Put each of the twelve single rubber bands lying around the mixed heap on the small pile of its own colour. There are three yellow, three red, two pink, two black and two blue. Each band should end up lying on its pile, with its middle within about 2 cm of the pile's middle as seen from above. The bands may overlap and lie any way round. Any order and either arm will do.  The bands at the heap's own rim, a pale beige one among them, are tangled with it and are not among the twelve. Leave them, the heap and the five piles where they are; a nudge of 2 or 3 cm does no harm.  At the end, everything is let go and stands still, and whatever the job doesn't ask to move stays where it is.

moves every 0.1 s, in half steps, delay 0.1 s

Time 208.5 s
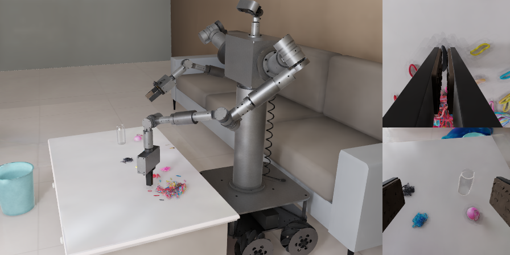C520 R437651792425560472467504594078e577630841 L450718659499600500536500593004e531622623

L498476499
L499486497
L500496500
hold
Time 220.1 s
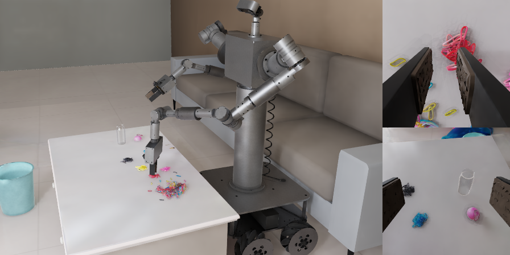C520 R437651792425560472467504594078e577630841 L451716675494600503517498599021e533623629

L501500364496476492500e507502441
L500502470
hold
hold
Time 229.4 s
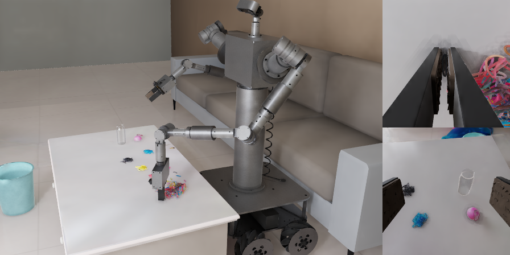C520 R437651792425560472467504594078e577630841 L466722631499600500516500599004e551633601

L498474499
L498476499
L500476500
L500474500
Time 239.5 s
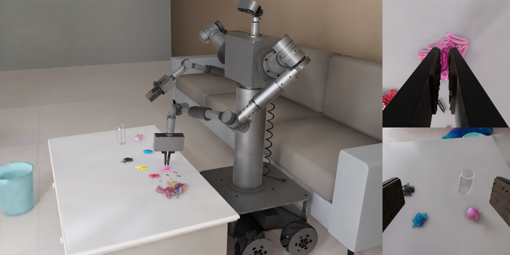C520 R437651792425560472467504594078e577630841 L467716708488599512597509524006e540629636

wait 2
L499502497
L497506497
L496508499
L496508499
L496506499e487488495
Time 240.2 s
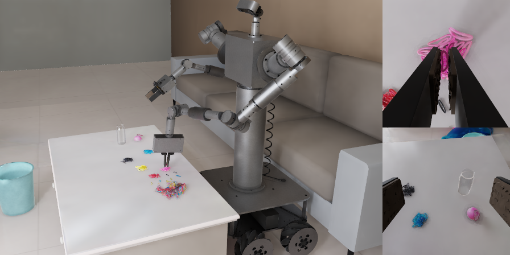C520 R437651792425560472467504594078e577630841 L466717707488599511597509524006e540629636

L498504499e484488492
L497504497
L497502497500500500514
L500500500500500500512
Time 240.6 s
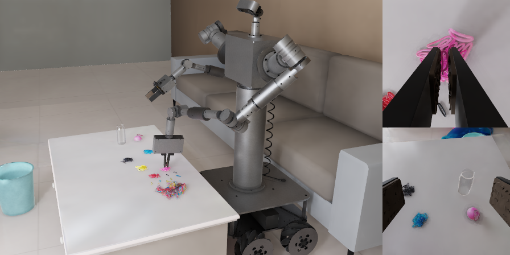C520 R437651792425560472467504594078e577630841 L466718707488599512597509524010e538627635

hold
hold
hold
hold
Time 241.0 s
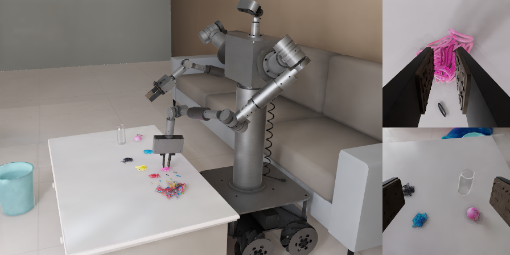C520 R437651792425560472467504594078e577630841 L466718707488599512597509524018e538627635

L500490500
L500480500
L500488500
hold
hold
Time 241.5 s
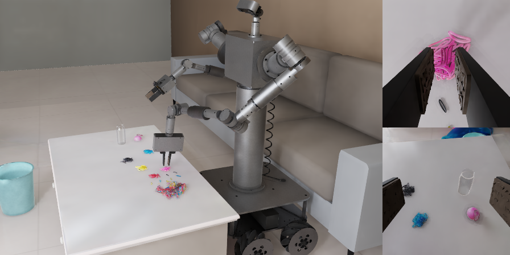C520 R437651792425560472467504594078e577630841 L466716708488599512597509523018e538627634

hold
L509500469496496494500e506506489
L531500396487490484500e525524460
L550498344482484479500e542536437
L545500363485484484500e541532445
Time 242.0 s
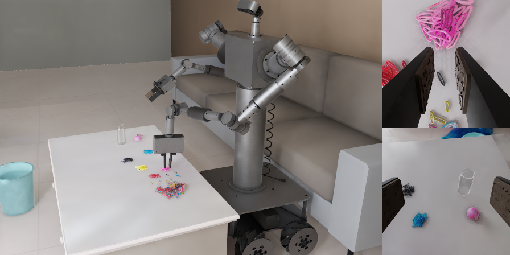C520 R437651792425560472467504594078e577630841 L470715694495600505596504528018e540629630

L523502436492492493500e520514475
L505502485
hold
hold
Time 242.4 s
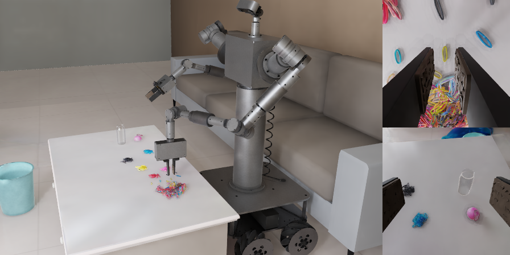C520 R437651792425560472467504594078e577630841 L474715680500600499594500533018e544633624

hold
L499508502
L501516503
L501518503
L501518503503500499500
L500520500
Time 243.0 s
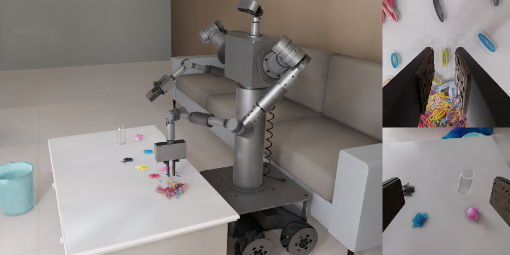C520 R437651792425560472467504594078e577630841 L474718680500600500594500533018e544633625

L500520500
L500516500
L500514500
L500512500
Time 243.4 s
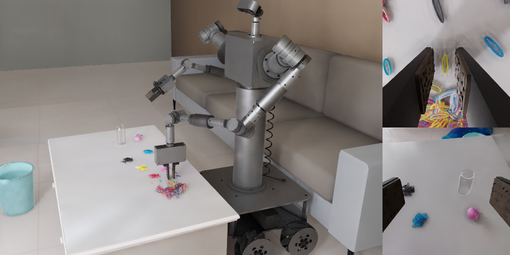C520 R437651792425560472467504594078e577630841 L474722680500600500594500533018e545633625

L500510500
L500502500
L499496502
L499498502500500500487e493494491
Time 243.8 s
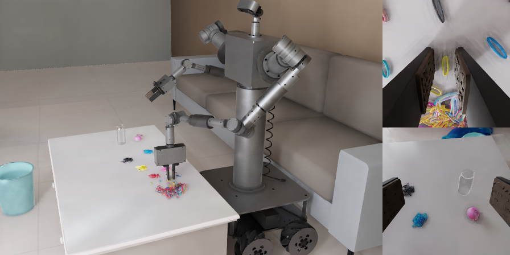C520 R437651792425560472467504594078e577630841 L474722680500600500594500533017e544633626

L500500500500500500487e492494493
hold
hold
hold
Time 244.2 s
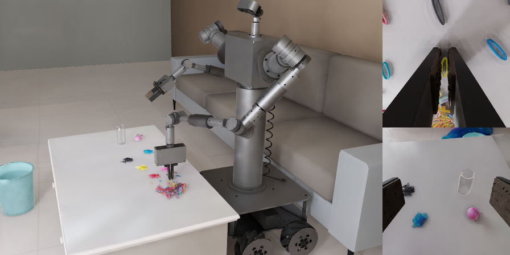C520 R437651792425560472467504594078e577630841 L473722681500600500594500533005e544632625

hold
L500492500500500500506
L500482500
L500478500
L498478499
L498480499
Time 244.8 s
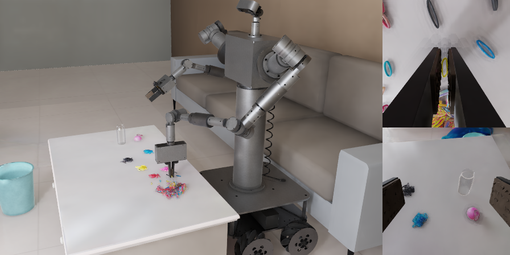C520 R437651792425560472467504594078e577630841 L474719682500600501595500533005e544632624

L500478500
L500478500
L498478499
L498488499
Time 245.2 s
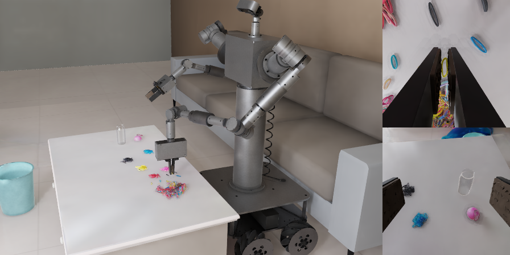C520 R437651792425560472467504594078e577630841 L475715682500600501595499533005e544632623

hold
hold
hold
L491502507501500503500e497498503
L466506530505500508500e487492512
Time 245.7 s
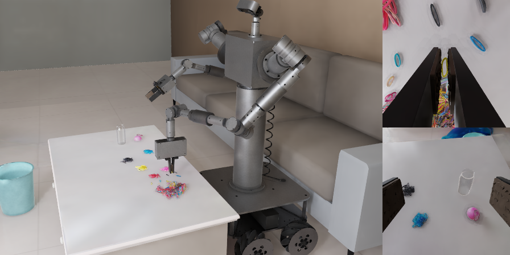C520 R437651792425560472467504594078e577630841 L474714682500600501594500533005e543632623

L435508555513500516500e477482523
L411508574518500519500e469476533
L395502583521500525500e465470543
L388492587521500529500e465468545
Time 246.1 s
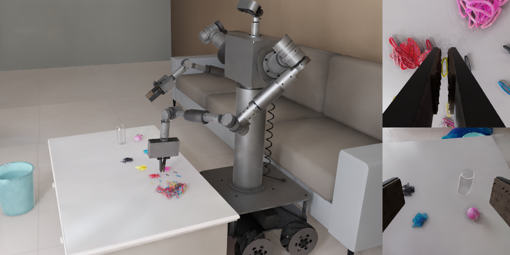C520 R437651792425560472467504594078e577630841 L459716693488599511594507534005e538628628

L391484577519500528500e469466544
L401476566516500525500e472468541
L422476550513500522500e479474533
L453482530508500513500e489486517
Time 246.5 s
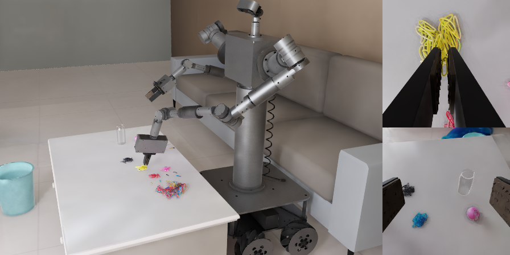C520 R437651792425560472467504594078e577630841 L438713707470592524591520537005e532622636

L481494510e495494507
L497498503
hold
hold
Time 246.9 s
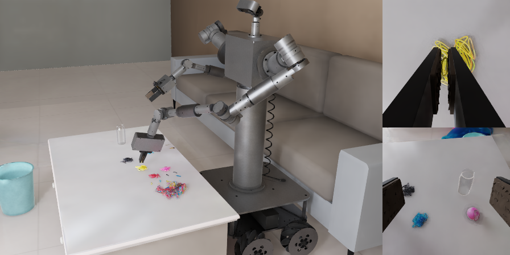C520 R437651792425560472467504594078e577630841 L434712710466590526590523537005e531620639

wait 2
L499510502
L499518502
L501514503
L501512503
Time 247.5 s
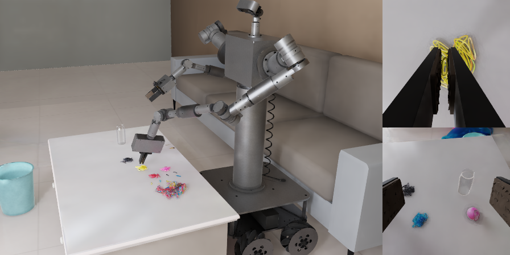C520 R437651792425560472467504594078e577630841 L434714710466590526590523537005e531620640

L499514502
L499514502
L499508502
L500504500500500500515e494494494
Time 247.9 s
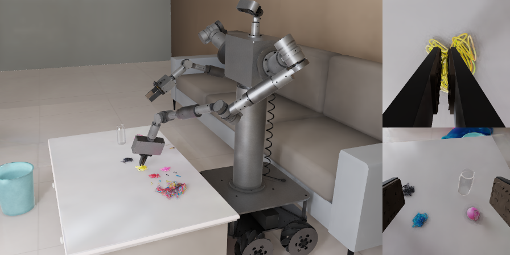C520 R437651792425560472467504594078e577630841 L434717710466590526590523537005e531619642

L500500500500500500515e495496492
L500500500499500502505
hold
hold
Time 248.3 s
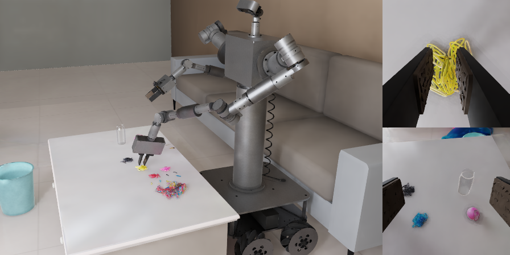C520 R437651792425560472467504594078e577630841 L434717712466590526590524537019e531619642

hold
L500492500
L500482500
L500480500
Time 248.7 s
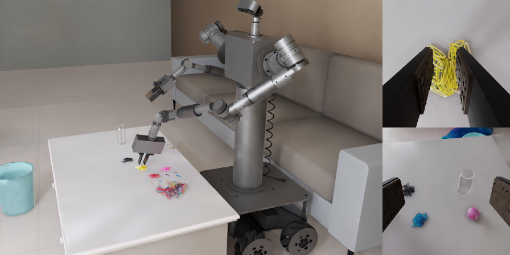C520 R437651792425560472467504594078e577630841 L434715712465590526590524537019e530619641

L499482497
L499482497
L500480500
L500488500e490492486
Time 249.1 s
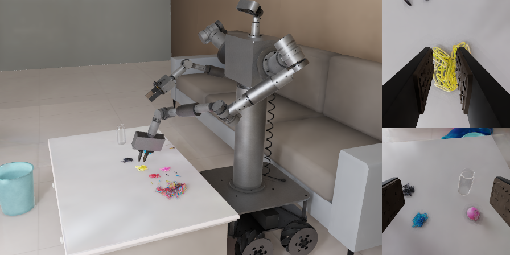C520 R437651792425560472467504594078e577630841 L434711712465590526590524536019e530619639

Le493492491
hold
hold
hold
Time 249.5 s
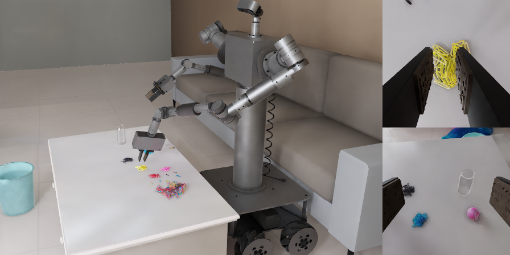C520 R437651792425560472467504594078e577630841 L434711711466590526590523537019e529618637

L505506481495502496500e499502496
L517518430483506488500e502504484
L538528373472512477500e503510469
L557526338469514468500e507512458
L571520334471516462500e507514458
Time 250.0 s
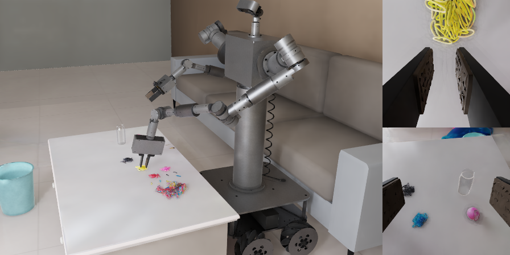C520 R437651792425560472467504594078e577630841 L439714693478597514595517527019e529619633

L568510361479514465500e507510464
L547504413489508477500e506508477
L519502466496504492500e504504489
L505500493
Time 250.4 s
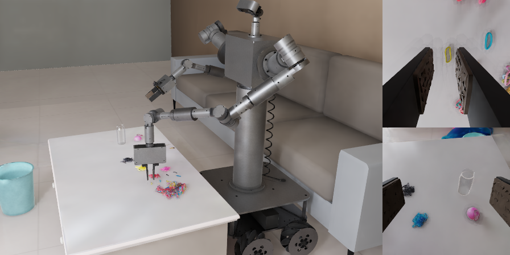C520 R437651792425560472467504594078e577630841 L450716668499600502598500518019e530620627

hold
hold
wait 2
L501510498
L499520496
